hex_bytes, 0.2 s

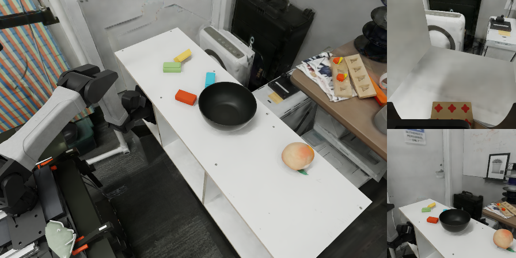R -163 838 650, 52 46 71, 80 1 -60, 54. Camera 897, 0 83 56, 100 0 0

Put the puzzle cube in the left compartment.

7DA80584F800800800D29
